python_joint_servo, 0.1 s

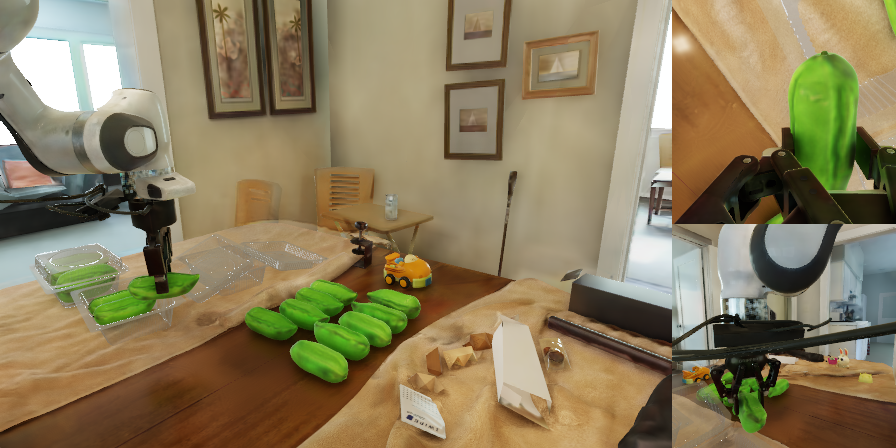R joints 43 14 -7 -126 0 140 65, 446 327 121, 0 -1 -100, 47 88 -1, 48. Camera 201 -448 435, 64 72 -27, 75 -66 -2
arm.servo_j([0.756, 0.247, -0.121, -2.202, 0.002, 2.439, 1.132])
arm.gripper.move(0.048)

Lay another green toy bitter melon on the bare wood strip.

arm.servo_j([0.724, 0.243, -0.170, -2.202, 0.034, 2.433, 1.272])
arm.gripper.move(0.008)
